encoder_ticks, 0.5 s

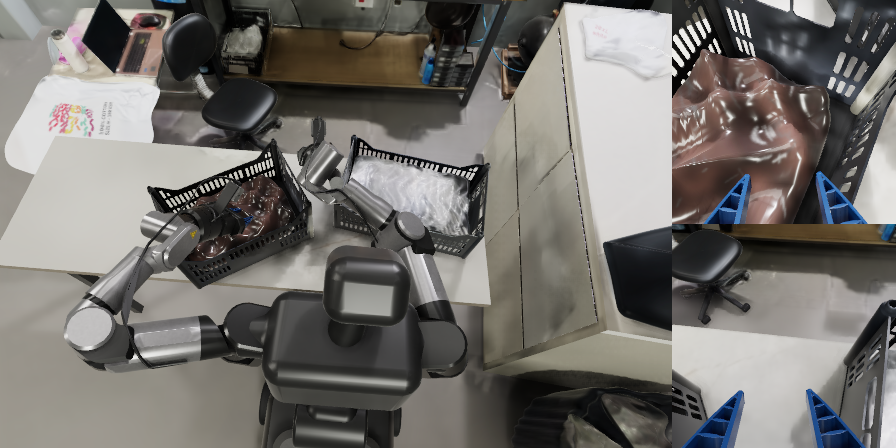R joints -98 -7 44 -52 150 -80 142, 594 112 239, 72 10 -69, 14 -99 0, 39. L joints -92 129 -88 -131 -62 -35 -76, 359 309 229, 61 -35 -71, -49 -87 1, 40. Camera -163 19 1234, 46 2 -89, 8 -100 2
932,1968,2550,1451,3757,1138,3661,39,1002,3512,1049,560,1345,1652,1182,40

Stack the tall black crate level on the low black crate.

926,1937,2597,1380,3681,1174,3638,41,1089,3623,1095,519,1175,1699,916,40
